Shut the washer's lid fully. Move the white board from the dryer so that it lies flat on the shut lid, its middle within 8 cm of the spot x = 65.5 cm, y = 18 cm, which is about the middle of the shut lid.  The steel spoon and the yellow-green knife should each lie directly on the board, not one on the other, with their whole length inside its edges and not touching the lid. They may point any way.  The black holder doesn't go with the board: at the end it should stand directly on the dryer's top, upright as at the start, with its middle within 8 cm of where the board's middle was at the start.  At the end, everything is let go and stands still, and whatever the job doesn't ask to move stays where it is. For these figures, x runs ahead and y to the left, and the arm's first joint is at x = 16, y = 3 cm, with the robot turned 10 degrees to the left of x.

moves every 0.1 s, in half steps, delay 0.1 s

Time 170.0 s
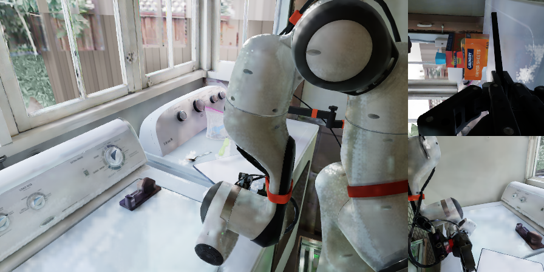C525 R536628436540508591498600493009e547510356

R447462459508494491491
R447464456508494491491
R439466448508494491491
R450466459508496491491
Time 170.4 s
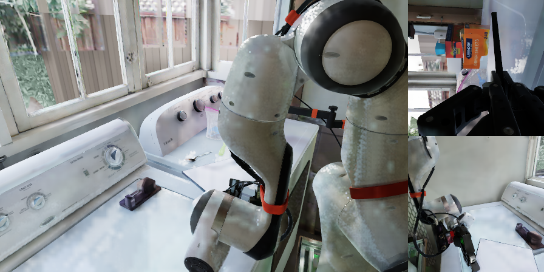C525 R528627428536509593498600491009e546510353

R447466459510496490491
R445468456510496490491
R437468449511496489491
R450468459511496489491
